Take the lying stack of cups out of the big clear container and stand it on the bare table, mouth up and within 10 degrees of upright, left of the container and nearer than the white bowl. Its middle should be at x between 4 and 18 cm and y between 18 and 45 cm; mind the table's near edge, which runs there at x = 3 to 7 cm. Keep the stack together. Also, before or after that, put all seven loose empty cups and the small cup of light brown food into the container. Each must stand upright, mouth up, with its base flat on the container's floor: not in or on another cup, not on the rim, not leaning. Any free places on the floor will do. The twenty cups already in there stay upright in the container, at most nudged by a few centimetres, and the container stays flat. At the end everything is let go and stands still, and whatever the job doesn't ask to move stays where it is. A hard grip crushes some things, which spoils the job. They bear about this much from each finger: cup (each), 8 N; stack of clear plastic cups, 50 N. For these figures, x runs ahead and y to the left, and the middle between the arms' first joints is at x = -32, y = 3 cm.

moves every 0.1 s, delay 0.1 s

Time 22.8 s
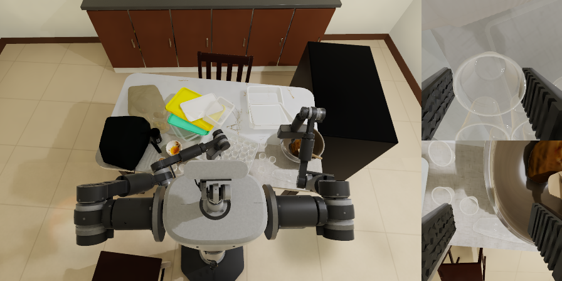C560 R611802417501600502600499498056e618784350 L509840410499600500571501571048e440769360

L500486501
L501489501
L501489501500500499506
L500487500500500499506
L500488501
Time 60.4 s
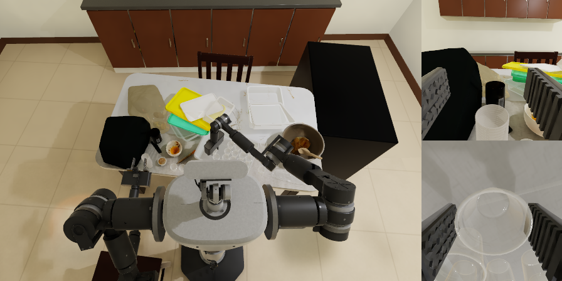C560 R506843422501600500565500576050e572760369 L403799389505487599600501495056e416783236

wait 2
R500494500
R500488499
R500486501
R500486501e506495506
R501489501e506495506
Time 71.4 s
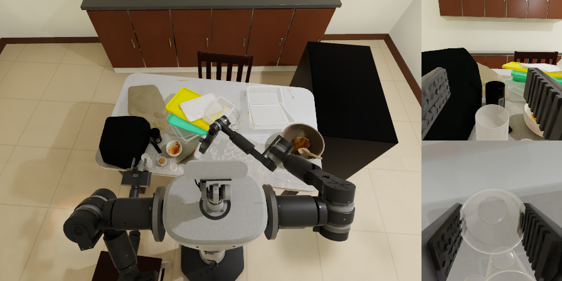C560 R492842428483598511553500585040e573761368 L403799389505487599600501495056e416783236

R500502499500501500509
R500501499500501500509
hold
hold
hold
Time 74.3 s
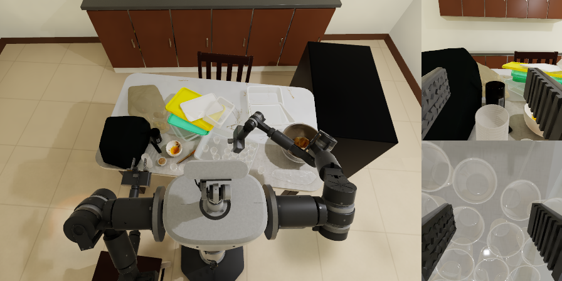C560 R544830420479597507496492600056e631756371 L403799389505487599600501495056e416783236

R578494443497477497500e578474474
R570493442495480498500e567473472
R557492447495484498500e554475474
R542493458496488499500e538480479
R525496474498493500500e523487486
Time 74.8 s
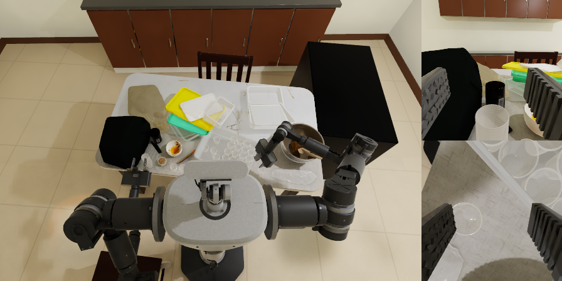C560 R575826392481598492460500592056e662746360 L403799389505487599600501495056e416783236

R511499491e509495494
R503500499
hold
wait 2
R500506500
R500512500
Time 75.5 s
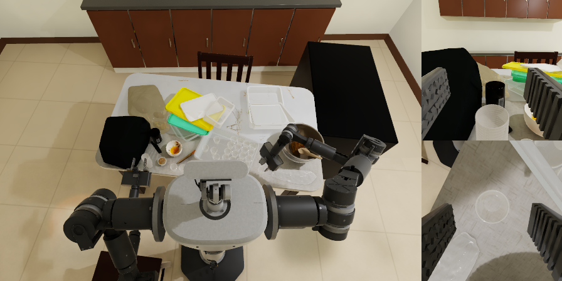C560 R577827390481598491459500591056e667744357 L403799389505487599600501495056e416783236

R500514499
R500514499
R500511499
R500511499
R500513500
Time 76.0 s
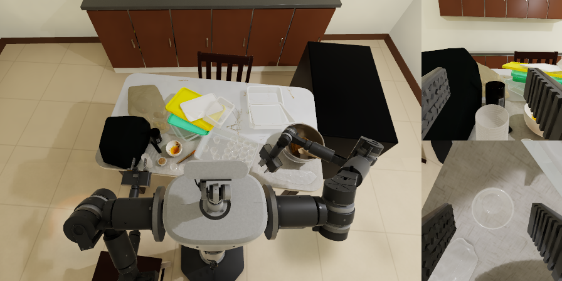C560 R578833390482598491459500591056e666746356 L403799389505487599600501495056e416783236

R500514499
R499514499
R499511499
R500511499
R500512499e497502502
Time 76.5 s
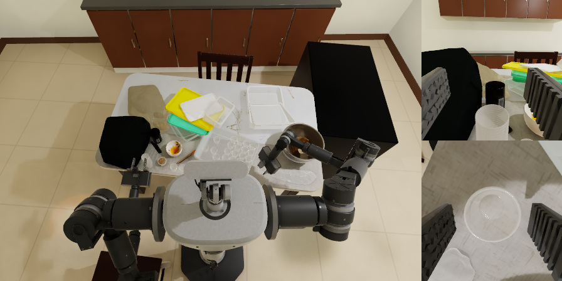C560 R578840390482598491459500591056e665749356 L403799389505487599600501495056e416783236

R500509499499500500489e498500502
R500505500500500499489
R500502500500500500488
R499500500500500500490
hold
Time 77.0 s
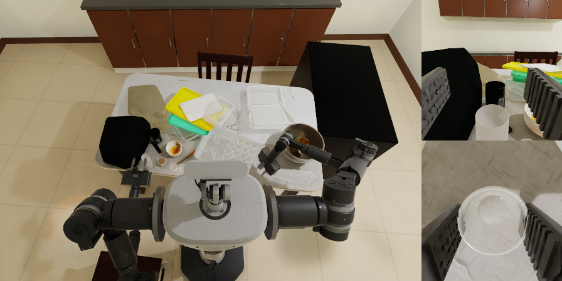C560 R578843390482598491459501591041e664749356 L403799389505487599600501495056e416783236

hold
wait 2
R500494500500500500507
R500488500
R500486501
R501486501
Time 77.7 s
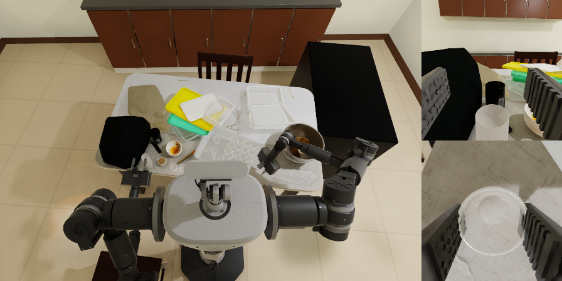C560 R577839390482598491458501591040e665748357 L403799389505487599600501495056e416783236

R501486501
R500485501
R500486501
R500491501
R500491501
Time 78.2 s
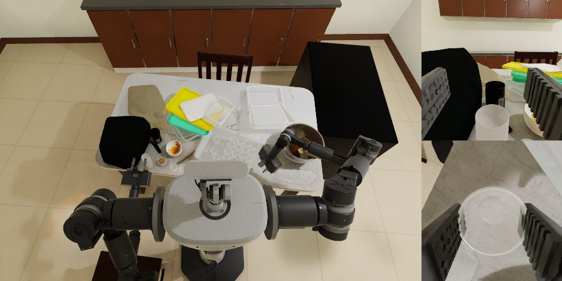C560 R577833390482598491458501591040e666745358 L403799389505487599600501495056e416783236

R500487500
R501486501
R501486501
R500485501
R500485501e503487505
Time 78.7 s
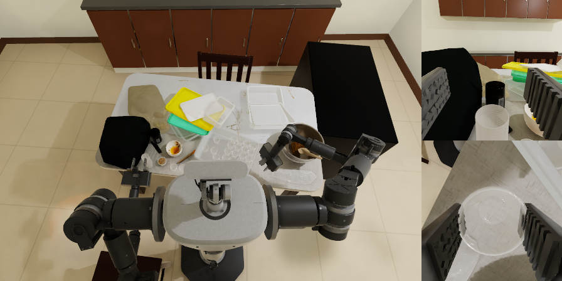C560 R577826389482598491458501591040e667742359 L403799389505487599600501495056e416783236

R500486502e503486506
R501491502
R501497501
hold
hold
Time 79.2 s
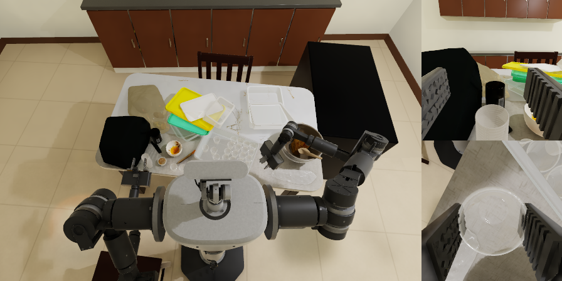C560 R577822390482598491459500591040e667739361 L403799389505487599600501495056e416783236

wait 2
R497501506500502500500e496502503
R488503524502505500500e486507510
R475505546504510500500e472512519
R462506562504514501500e457517526
R452506569504516502500e446519530
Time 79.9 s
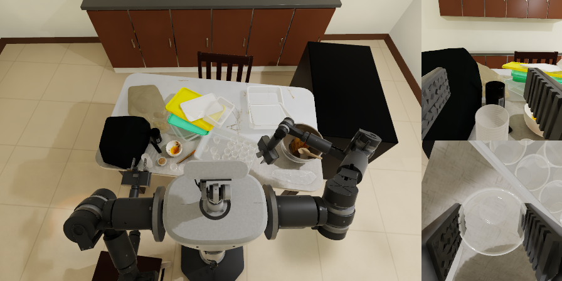C560 R572824403482598496470498595040e659742365 L403799389505487599600501495056e416783236

R444505569503519502500e436518530
R437504564501520502500e427516529
R436505553499519503500e425512524
R437505540497518503500e426508518
R441505525496516502500e431505513
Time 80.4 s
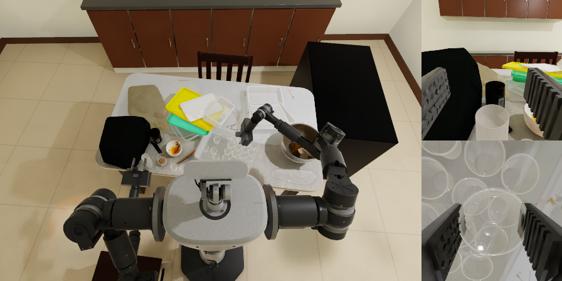C560 R541828438481598507510495599040e624750378 L403799389505487599600501495056e416783236

R447504514496513501500e439502508
R459504505496509501500e453500504
R475503500497505501500e472499502
R488500499e488499501
R497499500
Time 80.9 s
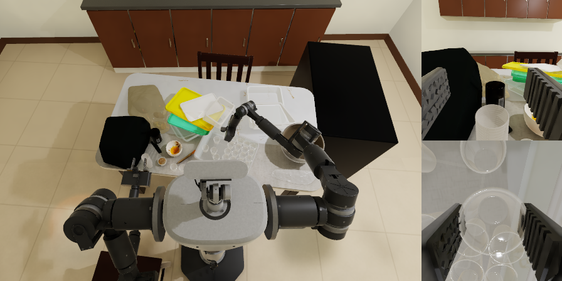C560 R525830442481598504524501597040e603751381 L403799389505487599600501495056e416783236

hold
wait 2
R499506500
R499512500
R499514500
R499515500
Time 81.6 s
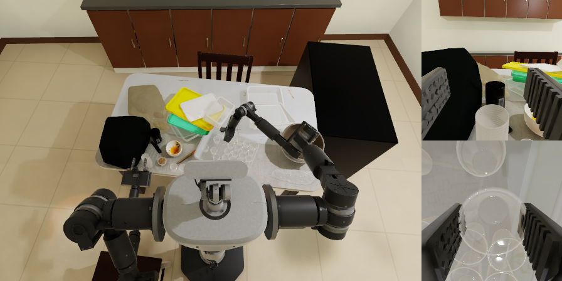C560 R525834442481598505525500597040e601752381 L403799389505487599600501495056e416783236

R499514499
R499514499
R499514499
R499511499
R499507499
